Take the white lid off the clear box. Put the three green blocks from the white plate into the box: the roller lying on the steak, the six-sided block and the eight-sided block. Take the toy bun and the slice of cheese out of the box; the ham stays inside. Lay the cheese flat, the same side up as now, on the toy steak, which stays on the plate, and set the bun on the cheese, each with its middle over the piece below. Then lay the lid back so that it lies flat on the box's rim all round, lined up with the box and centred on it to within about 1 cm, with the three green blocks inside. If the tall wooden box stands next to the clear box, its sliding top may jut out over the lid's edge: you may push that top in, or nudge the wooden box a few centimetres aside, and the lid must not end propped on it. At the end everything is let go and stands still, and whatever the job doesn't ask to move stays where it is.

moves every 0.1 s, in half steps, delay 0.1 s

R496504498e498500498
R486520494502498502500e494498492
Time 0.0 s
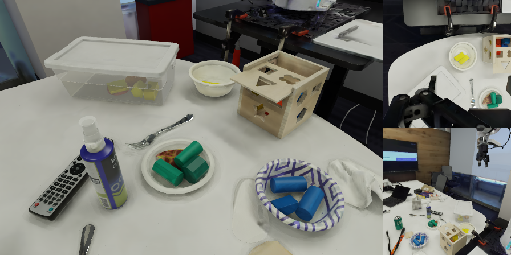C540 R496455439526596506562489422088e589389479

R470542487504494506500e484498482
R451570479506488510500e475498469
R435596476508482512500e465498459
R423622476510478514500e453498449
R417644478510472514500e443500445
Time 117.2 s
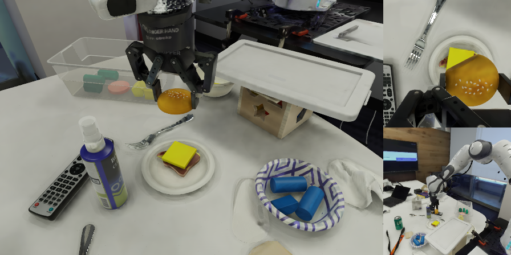C540 R494564342505599513594500467067e536429420

R498496504
R498496504
R500498504
hold
hold
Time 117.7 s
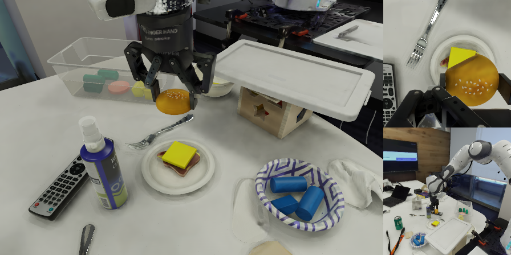C540 R494564342504599513594500467067e536430420

R502498502
R502498502
R502498502
R502526504
R504554506
R504584504
R502604498
R500604490
R496598484
R493586480
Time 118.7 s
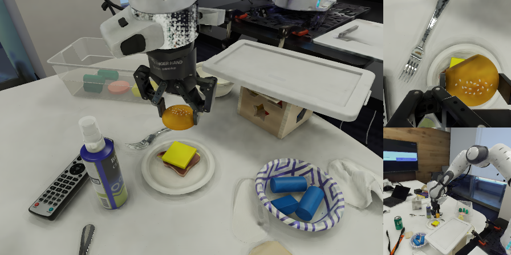C540 R495577346505599516594500467067e534436417

R491572478494500502490
R489552478494500502490
R489544478494500502490
R489538480494500502490
R490536482494500502490
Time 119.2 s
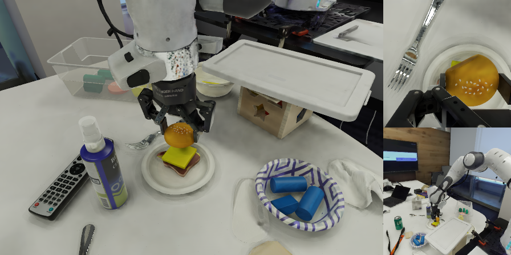C540 R495587345506599516594500467067e533444415

R492534482494500502490
R492532482
R492532482
R492530484
R492530484
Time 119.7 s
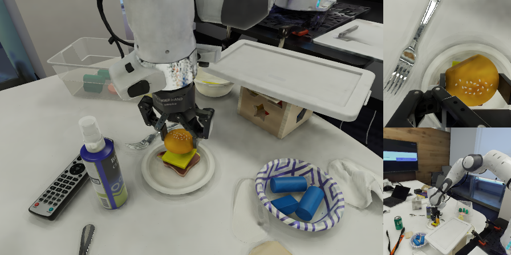C540 R495591345506599516594500467067e532447414

R492528484
R492524484
R492520484
R492516484
R494514484
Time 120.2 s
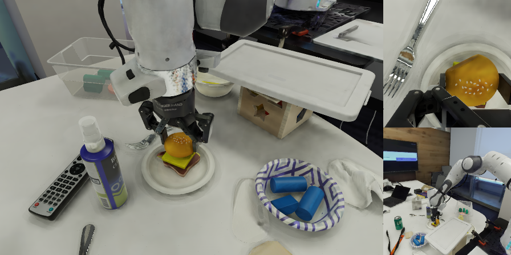C540 R495593345506599515594500467067e532449413

R496512488
R498508492
R498504496
hold
hold
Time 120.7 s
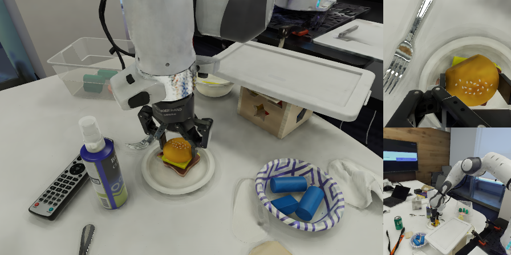C540 R494595343505599513594500467067e532451413

hold
hold
hold
R502498502500500500514
R502496502500500500514
R502496502500500500514
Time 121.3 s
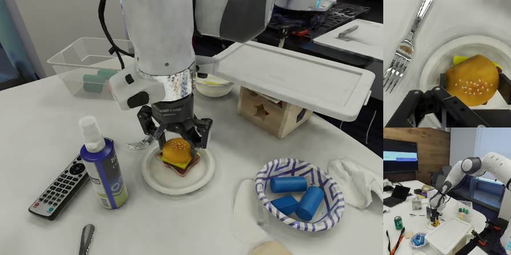C540 R494595343505599513594500467067e532451413

R502494502500500500507
R502486502
R502478502
R502456502
R502436504
R512420508
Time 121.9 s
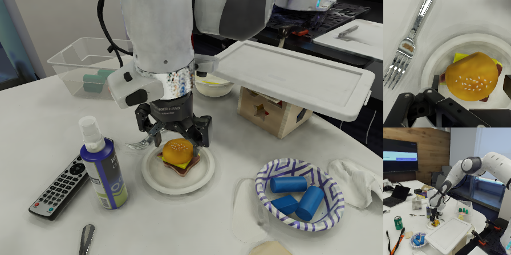C540 R494594342504599513594500467081e532450413

R524412515
R557404521502506496500
R587396528502510496500
R617396535500514496500
R637398539500516496500
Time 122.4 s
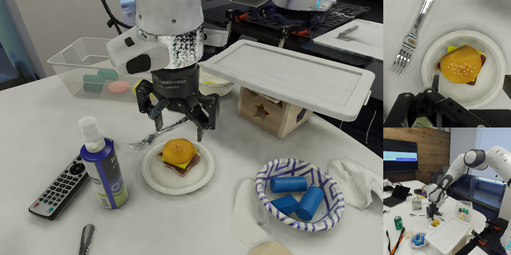C540 R497580340502599511594502466081e535439415

R635410541498516496500
R627424541498514498500
R615434541496514498500
R609442539496514498500
R605444537496516498500
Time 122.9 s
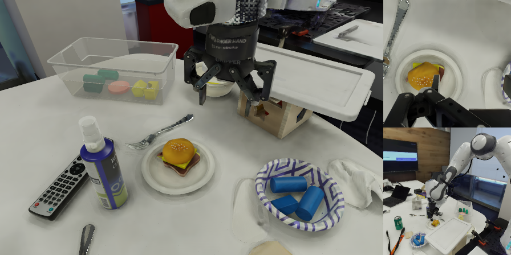C540 R518567343503600509592501460081e544422419

R605446535496516500500
R605446533496514500500
R605448531496514500500
R605448531496514500500
R603450531496514500500
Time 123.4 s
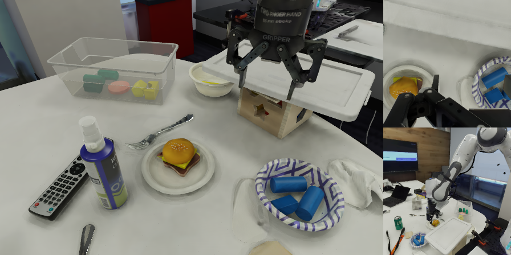C540 R535560346502600506589501454081e553413423

R603452533496514500500
R601452533498514500500
R601454533498516500500
R601454531496516500500
R601456531496514502500
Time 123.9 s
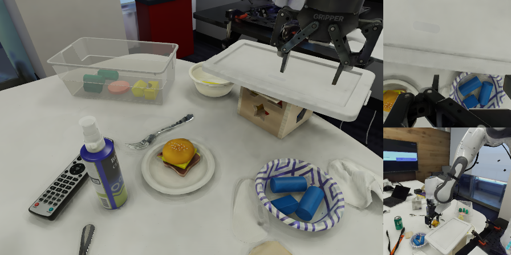C540 R554554348502600504586500448081e562405426

R599458531496514502500
R593460530498514502500
R583464530498514500500
R569468528498512500500
R555474525498510500500
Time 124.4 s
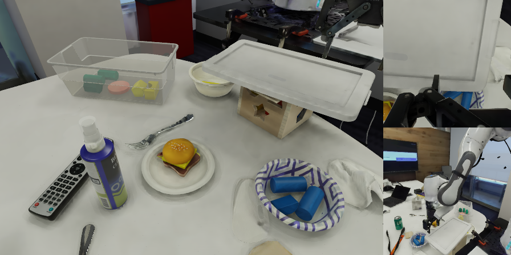C540 R571549350501600502582500443081e571400430

R545478523498510500500
R538480519498508500500
R534482519498508500500
R530484517500508500500
R528486517500508500500
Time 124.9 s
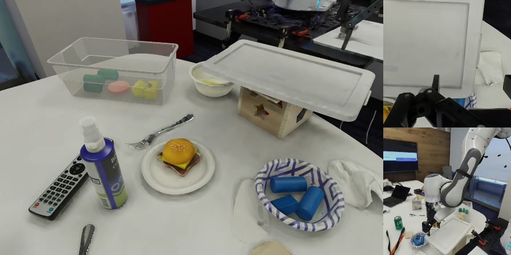C540 R578546351500600500581500441081e574398433

R528486517500506500500
R528486517
R524486517
R518488514
R512490514
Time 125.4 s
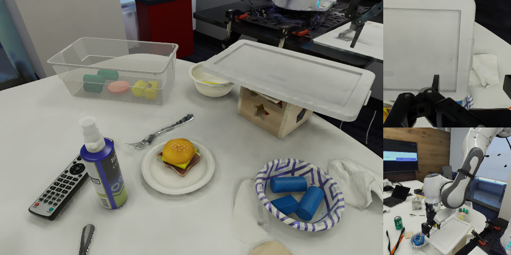C540 R581545352499600500580500440081e576398434

R508490514
R508492514
R508492514
R506492514
R504492510
